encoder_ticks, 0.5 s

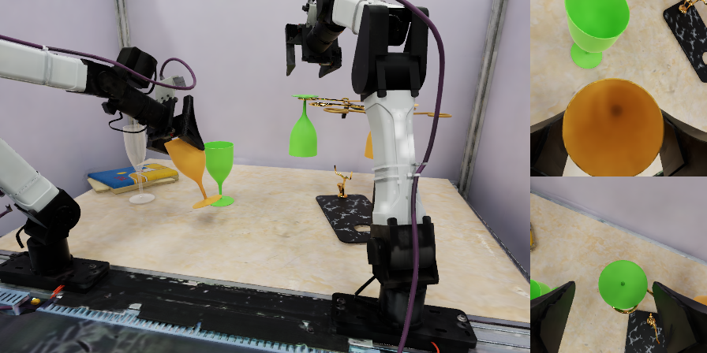R joints 21 114 128 -38 -6 0, 517 -92 359, 81 42 -40, 44 -90 -6, 86. L joints -22 59 45 -18 7 -18, 285 153 192, 72 -44 -54, -30 -89 34, 82. Camera -473 -203 403, 92 20 -33, 22 -98 0
2291,3341,3508,1612,1983,2047,86,1795,2719,2555,1838,2131,1844,82

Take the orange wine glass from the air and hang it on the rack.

2263,3229,3332,1700,1868,2315,87,1789,2616,2488,1955,2179,1540,71
